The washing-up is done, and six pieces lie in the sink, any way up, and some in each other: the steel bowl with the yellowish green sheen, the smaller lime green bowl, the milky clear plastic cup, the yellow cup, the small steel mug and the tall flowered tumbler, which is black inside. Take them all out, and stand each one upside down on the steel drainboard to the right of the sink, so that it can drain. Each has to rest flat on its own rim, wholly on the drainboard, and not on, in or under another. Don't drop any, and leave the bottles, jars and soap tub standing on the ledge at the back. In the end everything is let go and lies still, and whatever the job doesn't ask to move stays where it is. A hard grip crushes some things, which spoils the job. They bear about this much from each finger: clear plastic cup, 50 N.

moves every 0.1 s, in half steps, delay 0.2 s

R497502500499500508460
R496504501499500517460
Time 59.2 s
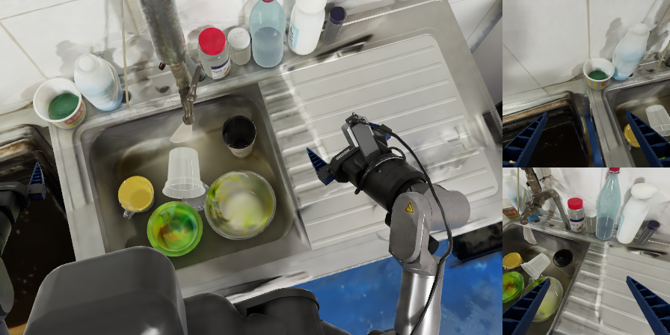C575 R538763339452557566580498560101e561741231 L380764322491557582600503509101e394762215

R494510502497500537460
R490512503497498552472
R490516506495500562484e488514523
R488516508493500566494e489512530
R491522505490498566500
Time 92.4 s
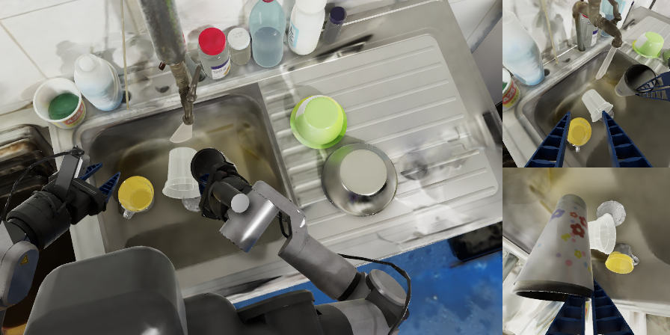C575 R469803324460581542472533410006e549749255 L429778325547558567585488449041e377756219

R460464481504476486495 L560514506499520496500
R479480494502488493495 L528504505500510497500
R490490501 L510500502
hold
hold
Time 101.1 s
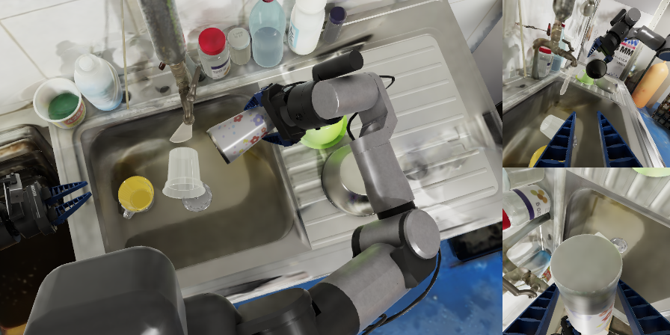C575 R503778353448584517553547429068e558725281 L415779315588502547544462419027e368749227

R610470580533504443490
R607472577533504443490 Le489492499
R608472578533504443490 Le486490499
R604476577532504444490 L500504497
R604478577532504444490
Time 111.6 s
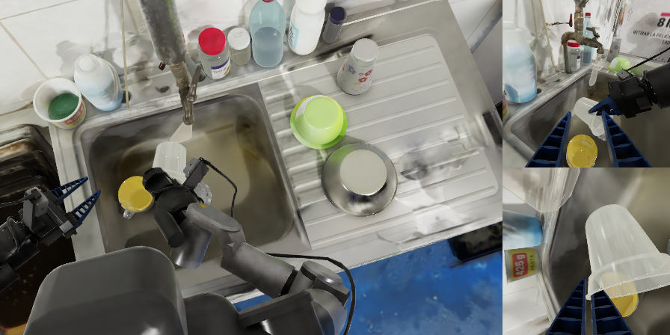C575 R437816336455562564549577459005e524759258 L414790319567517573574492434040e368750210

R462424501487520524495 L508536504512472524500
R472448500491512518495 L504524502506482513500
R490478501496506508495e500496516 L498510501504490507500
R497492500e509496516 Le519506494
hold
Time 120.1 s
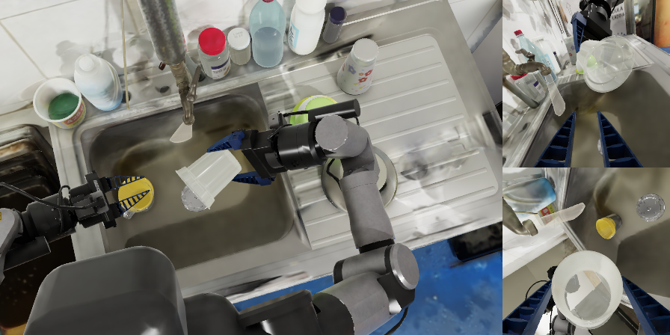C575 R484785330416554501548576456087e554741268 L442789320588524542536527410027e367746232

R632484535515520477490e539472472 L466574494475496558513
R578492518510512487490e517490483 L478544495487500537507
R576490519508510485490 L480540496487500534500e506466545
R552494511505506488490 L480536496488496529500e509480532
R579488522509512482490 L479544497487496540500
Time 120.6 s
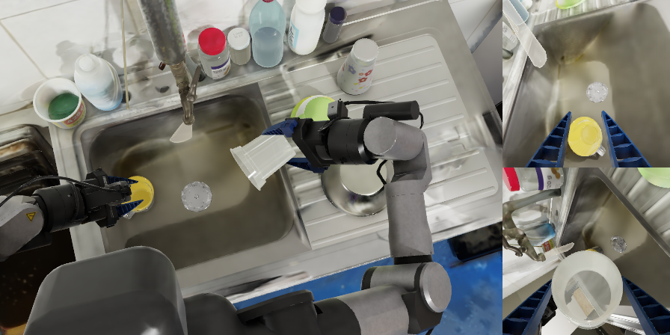C575 R511781338427565519554573457087e563735262 L435805320568565535529521407039e357728246

R607486530512516474490 L473558484479486552500
R630480539515520469490 L481552477478484555500
R628480536514518467490 L490546479487484543500
R630482536514518467490 L501540483493486529500
R629480538514518467490 L501534489496492517500
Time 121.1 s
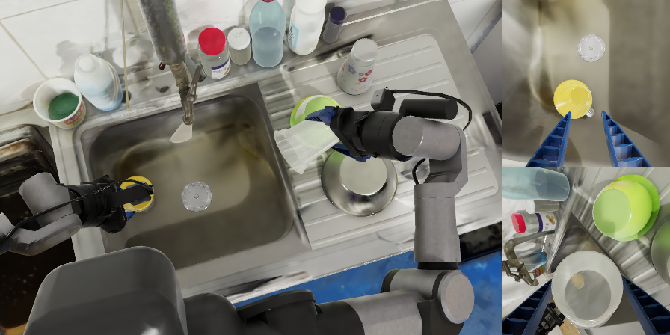C575 R538777347447577536563564457087e570727259 L428819315529592526534515407039e365725258

R629482535514520467490 L506526500500498506500
R629492532513518463490e507486496 L498514504
R628504528512514458490e505494496 L499506498
R623520524514510454490
R623534519513508450490
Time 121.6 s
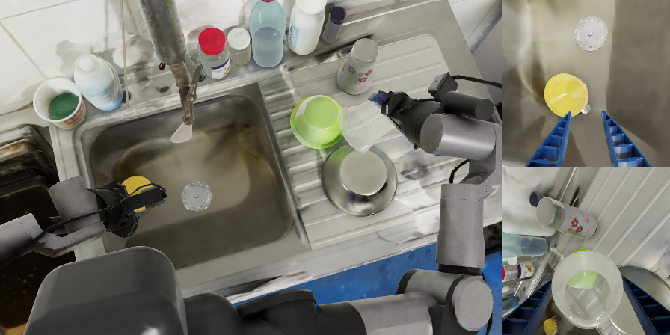C575 R572774357481583553575547453087e574721257 L429825314518595525537517409039e372728262

R621550510510508447490
R620554508510508444490
R602556506507506452490
R583556505505504462490
R551552507505504478490
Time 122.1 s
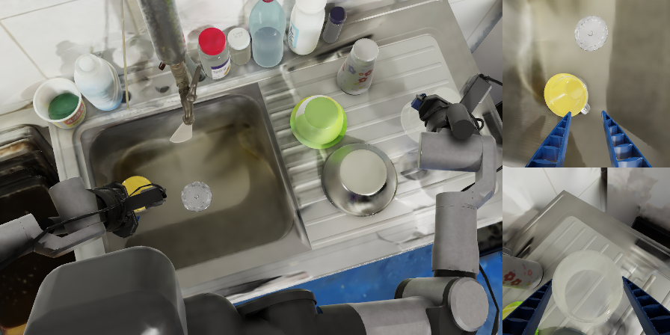C575 R605783362525574563586513451087e572724256 L429826314518595525537517409039e372728261

R524552503504502489490
R507536502
R500526497
R498510501
R500504500
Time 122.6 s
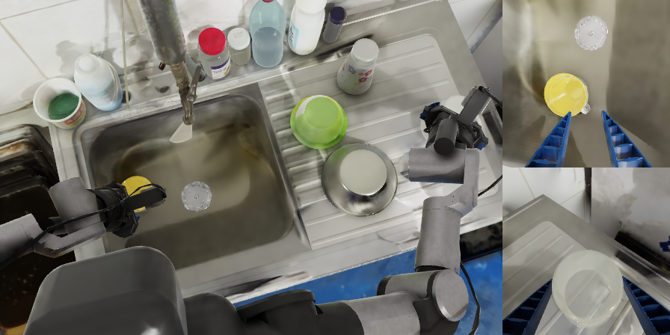C575 R615794363537567565586501450087e568730258 L429826314518595525537517409039e372728261

hold
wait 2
R497504500 L500516503
R500508500 L502532506
R500510500 L507550505
R499510498 L508560509
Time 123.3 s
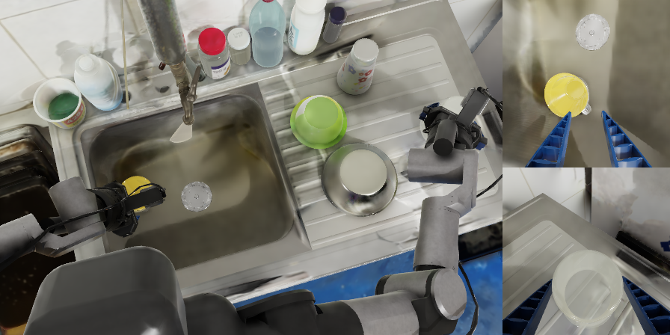C575 R615795363537566565586500450087e568731258 L429828314518595525537517409040e373729261

R497508500 L508558509
R499506498 L509548508
R500504500 L510534505
R500504500 L507524502
R499504498500500500515 L504512502498500501461
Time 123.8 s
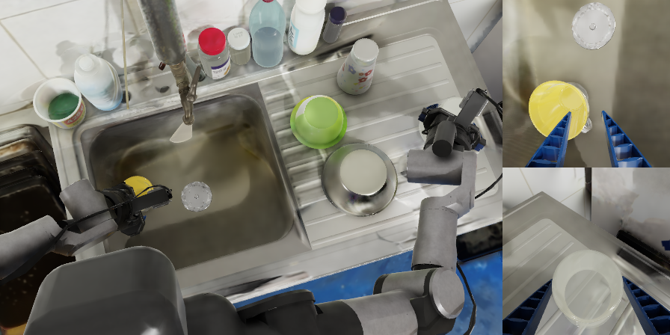C575 R615796363537567565586501450087e567731259 L430841317518595525537517409040e381736262

R499502498500500500515 L504502499497500500461
R500502500498500501512 L503498500500500500475
hold
hold
hold
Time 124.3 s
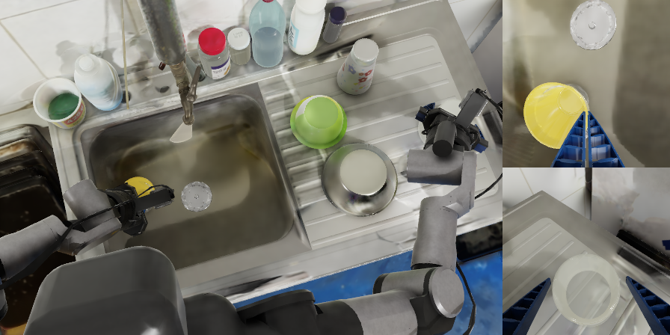C575 R615797363537567565586501450100e567731259 L431843317518595525538517409002e384737262

hold
R488480479 L502488499
R478460461 L502476499
R474448448 L501464504
R472448442 L500456506
R483470465 L501472507
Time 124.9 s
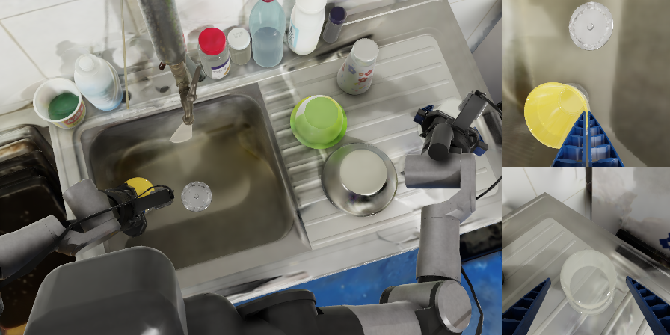C575 R612791359537567564586501449100e569730253 L431840316517595524537516409002e382736262

R498492486 L501490507
R502502496
hold
hold
hold
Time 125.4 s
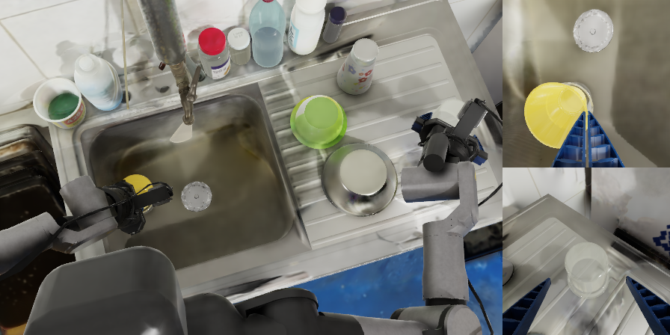C575 R609786353537567564586500450100e572728244 L431836317517595525537517409002e379733263

R484498493498502507500 L501486502
R468496487494502515500 L500476500
R441490480490500532500 L504452502499500496499
R422484469486502546500 L508436501499498493499
R406476464484502553500 L533418501498492479499
R395476460484502558500 L554410496496488467499
R394476459482502560500 L577402498492484454499
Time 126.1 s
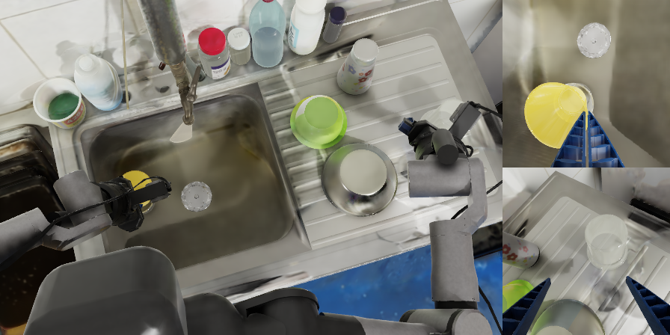C575 R597785348521578558583517447100e574725243 L432827317520595524539515409002e375729263

R395476460482504560500e506488500 L593400495491482442499
R394476461484504561500e501496502 L597400494491480440499e479526463
R397478459482504560500 L594404491489480441499e488538461
R394480459481504561500 L600400488488478437499
R391476461482504562500 L599400490489478438499
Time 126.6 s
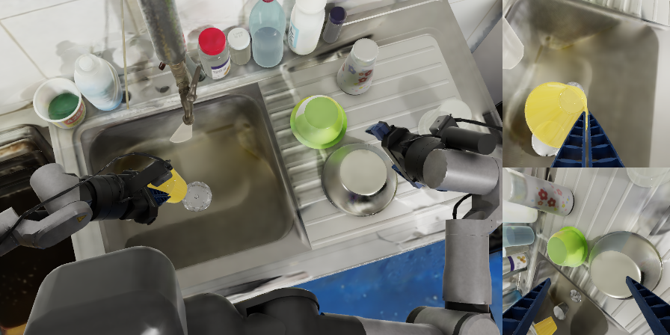C575 R564779336469585543559553439100e575722243 L455799316559577524553485417002e368729258

R390476463483504564500 L600402488488480439499
R391478461482504562500 L600402488488480439499
R390480460482504562500 L592408491491480442499
R387480459482504562500 L583416490490482445499e550564457
R397482462484502558500 L559440492492488462499e545550467
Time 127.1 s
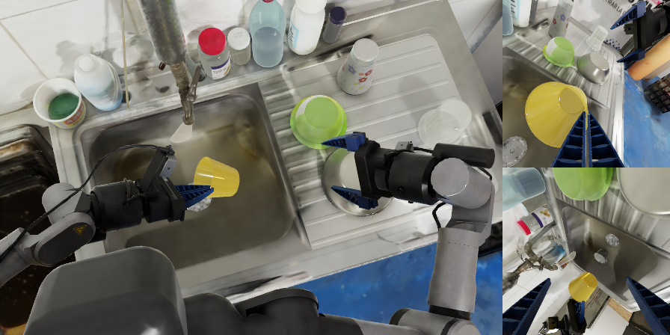C575 R535772325427560532521565427100e570731241 L481773314586538532549448430002e371740249

R405482465486502554500 L540460495495492475499
R432486476488502539500e456546485 L518480500498496488499
R455492483492500525500e465532490 L506494498
R479492497498500513500
R492498499
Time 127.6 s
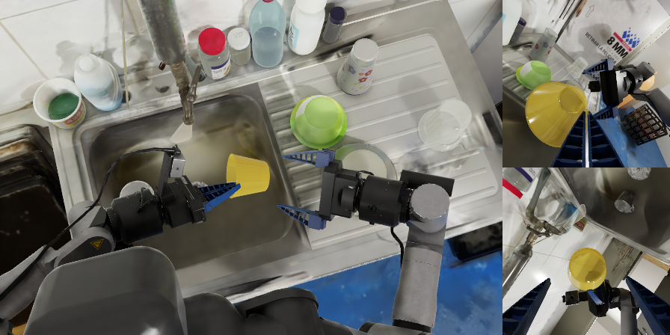C575 R513768316408526528492557418100e560743236 L493761312591518538540433437002e379749244

hold
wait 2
R488504505499500498500
R478508508496500498500
R462512511495500497500
R455516515495500497500
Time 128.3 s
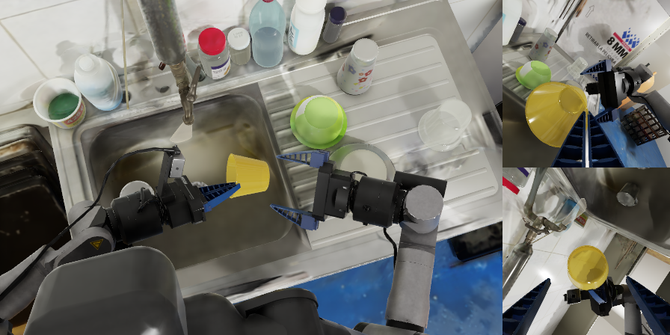C575 R510768316407524528490555417100e558745237 L493761312591518538540433437002e379749244

R454512513
R459510511
R472506508
R481504506
R490502503502500499460
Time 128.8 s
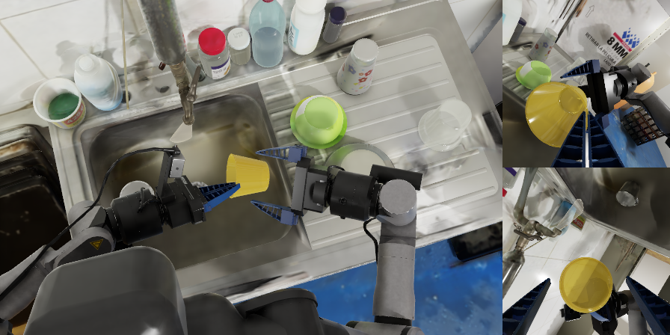C575 R500771319407526527491553416100e555747238 L493761312591518538540433437002e379749244

R496500501502500499460
R500500503500500500460
R500502500500500500460
R500500500500500500460
R500500500500500500460
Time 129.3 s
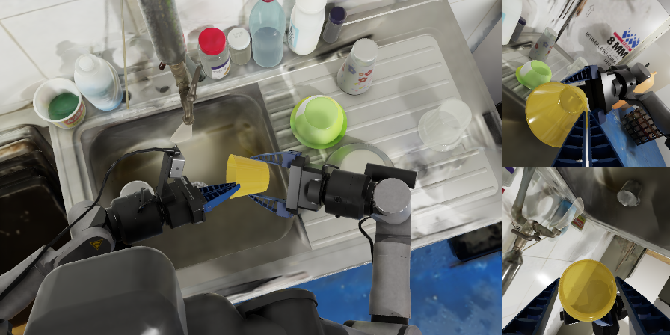C575 R498772320407526527491553416073e554748238 L493761312591518538540433437002e379749244

L500500500500500500527
L500500500500500500527
L500500500500500500518
hold
hold
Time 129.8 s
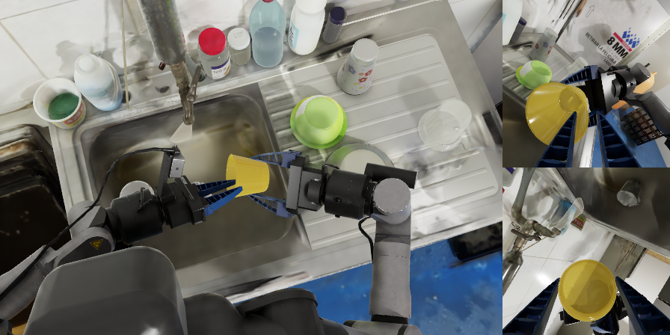C575 R498772320407526527491553416073e554748238 L493761312591518538540433437025e379749244

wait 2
L490498495
L479496491
L454506486498500504500
L436514481498500510500
R518502503504500492490 L422546488498500528500
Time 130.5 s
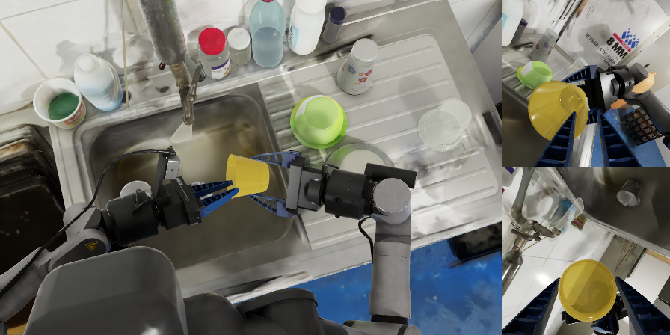C575 R498772320407526527491553416073e555747238 L489761311591518538540433437027e376748242

R535504504507500484490 L418574496497502542500
R573504509515500469490 L415596504496504554513
R600506512520500459490 L414612507494504560513
R622506514523500449490 L413616511493504563507e502484527
R632508514525500442490 L413616511493504563500e513492531
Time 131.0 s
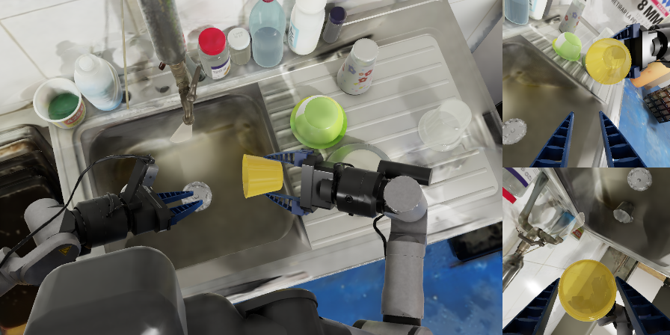C575 R508773321413539529500561420073e559743238 L469778309580549536559448439036e365741242

R638508514523498441490 L417612513494504560500
R636506515519496439490e531458497 L417614510494504560500
R636504515514494439490 L417614510494504560500
R635502514512492440490 L420612508494504560500
R638506511511492438490 L438600511495504549500
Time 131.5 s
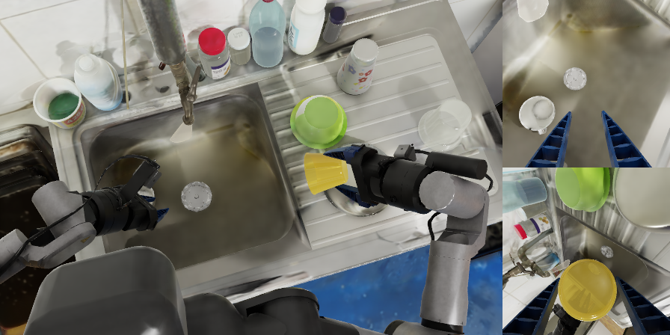C575 R543776325442572539537565434073e570731236 L445809312540587529577485439039e369738250

R637506513509492437490 L457590511496502535500
R629518513509492437490 L477562509497502518500e545522507
R622530514509492440490 L492540506498502507500e530518498
R611556513508494441490 L500518503
R605572516508494438490 L500506500
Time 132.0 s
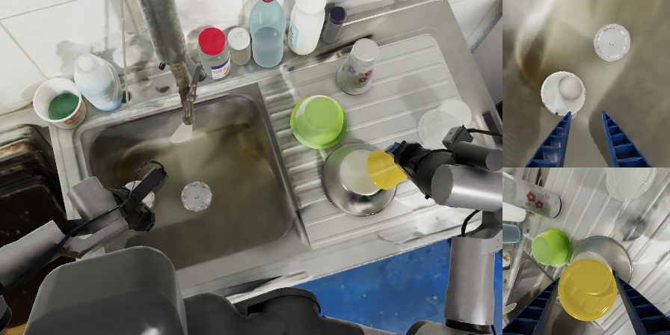C575 R575778329482588544570543443073e575722236 L433830315511596526577508437039e381741257

R582582510506494448490
R566582510503496458490
R539570509502498475490
R516558507502498487490
R507536505502498493490
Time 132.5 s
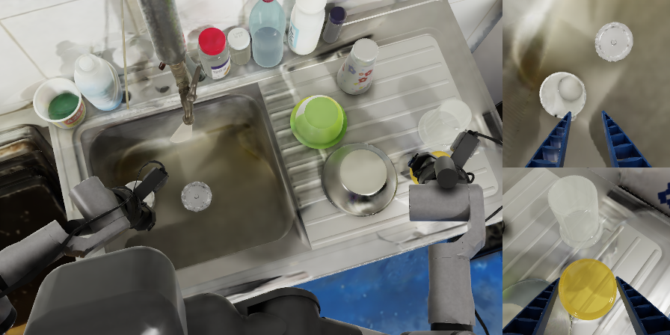C575 R603797333527582550586503449073e572728235 L433832315511596525577508437039e383742256

R498526501
R498510504
hold
hold
hold
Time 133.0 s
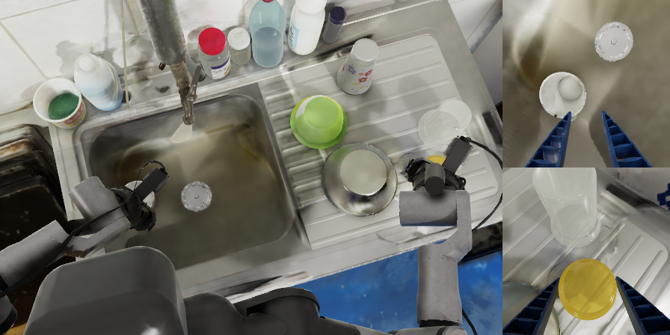C575 R604805333530581551586500450073e569732236 L433832315511596525577508437039e383742256

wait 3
R500504500 L500516503500504500500
R500508500 L500532506500508500500
R500510500 L499552508498510501500
R500510500 L499566511498510501500
R500508500 L502558512
R500508500 L503548513
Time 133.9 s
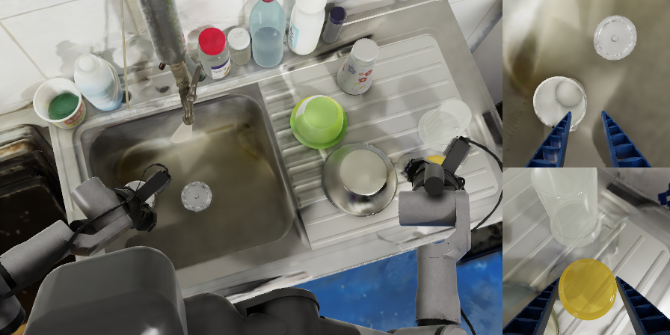C575 R604806334530581551586500450073e569733237 L433841317512596525573508432039e387743257

R500506500 L506534510
R499504498 L502522506
R499502498500500500523 L501510504500500500461
R500502500500500500523 L500502503500500500461
R500500500500500500519 L501498502500500500475
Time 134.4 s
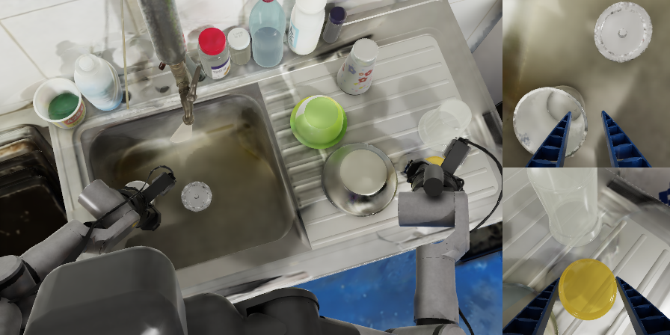C575 R604808333530581551586500450074e568733237 L434851319512596524572508431032e397745258

hold
hold
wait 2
R495492494 L502492499
R492482488 L500484500
R488466476500500503500 L505464503498498494496
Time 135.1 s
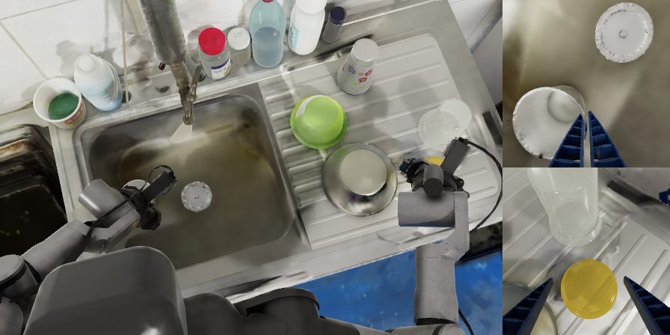C575 R604807333530581551586500450094e569733236 L434851319512596524571509431005e397745258

R480452467 L511448504497494490496
R459448467498502513500 L533426508494484474496
R436450471495500525500 L552416509489478462496
R408458481491500542507 L563408512484472453496
R386466486488500554507 L572404510480468446496
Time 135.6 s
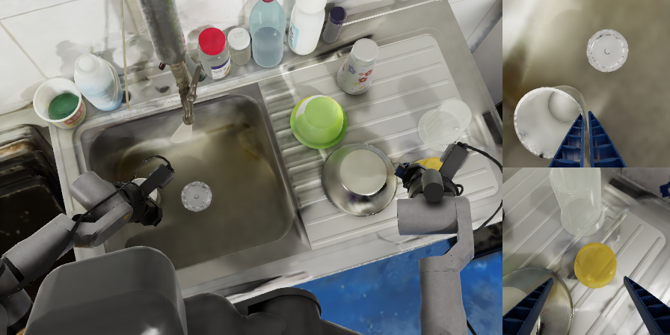C575 R596798327523584550586506449094e571729230 L440838319523595521577495436005e390743258

R376468493489500559500e516476515 L574402513481466443496
R373470495489500562500e510488518 L573402512479466444496
R373472492488500563500 L574402510479466444496
R371472496489500564500 L574402510481466443496
R368470499489500564500 L579402509481466443496
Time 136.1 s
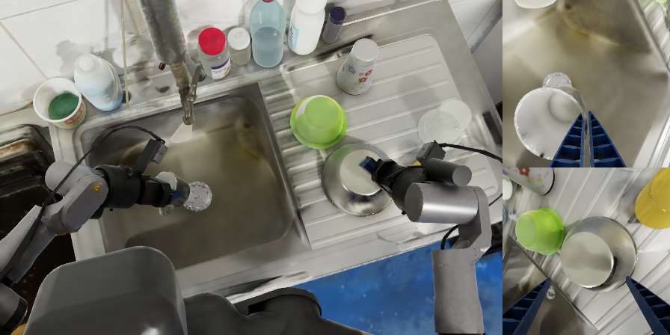C575 R563789323476589540572544446100e573724232 L459814321561577517577447464005e385744256

R367472498488500566500 L579402509481468443496
R366472496488502566500 L576400509481468443496
R366474496488502566500 L576402509478468443496
R373474495489500562500 L572408507480470446496
R384476496490500556500 L566414507483472452496
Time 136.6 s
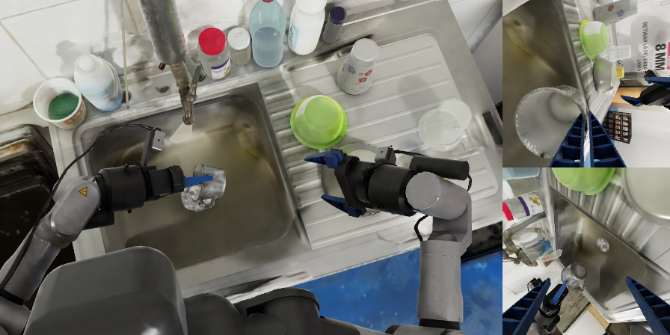C575 R528782321429563531536571439100e568733237 L479789324586542529545411497005e388751248

R416482497492500541500 L545436504487480463496e514514480
R443488498495500528500 L529456504492486475496e499504493
R474494501498500513500 L511486501495494491496
R492500499 L506494498
R498500501
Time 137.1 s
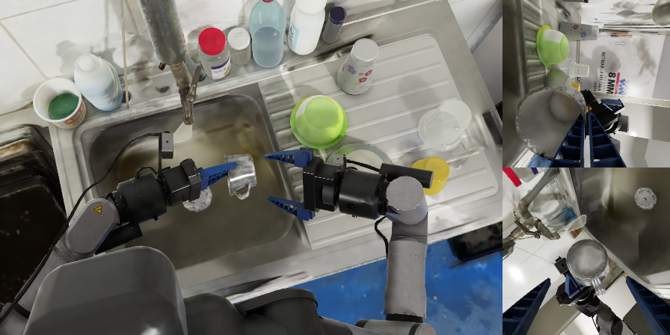C575 R506777320410535528509575434100e559744239 L491773326589518543513402514005e394756241

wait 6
R490506506504498499500
R477512509507496496500
R462518514509496495500
R452522517512494495500 Le483490511
R452520514509494498500 Le480488514
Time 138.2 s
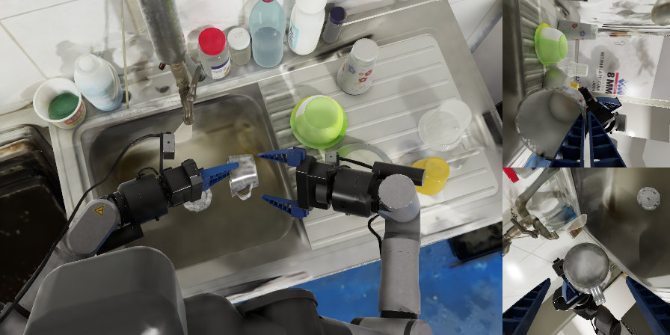C575 R504779321410535527510576436100e558745240 L492772325589517542512402515005e394756241

R458514512
R471510509
R478506505
R490502503500500500460
R496500501500500500460 Le487492509
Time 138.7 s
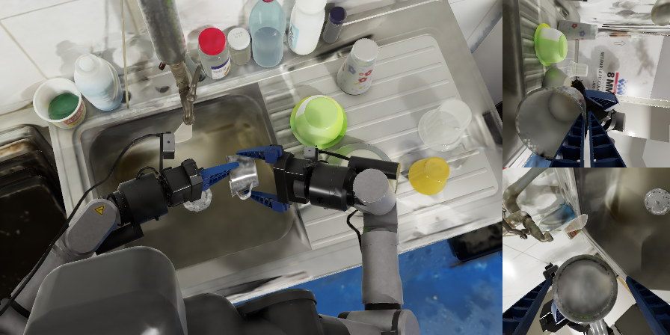C575 R493783325410536527514579441100e553748243 L492772325589517542512402514005e392755243

R498500501502500499460 Le489492509
R500502497500500500460 L500496503
R500502497500500500460
R500502497500500500460
L500498500502500499524
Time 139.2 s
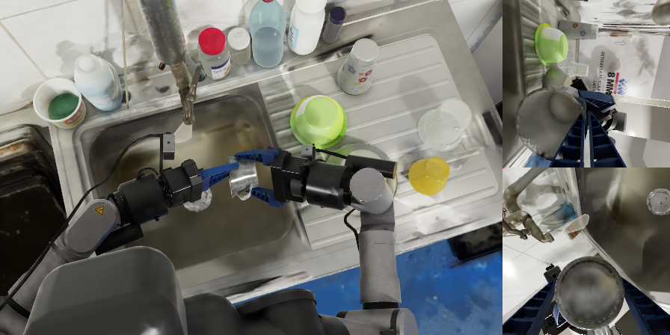C575 R492783326410535527514580441080e553749244 L492772325589517542512402515005e391754244

L500498500502500499524
L500500500500500500517
L499504498
L499504498
L499504498
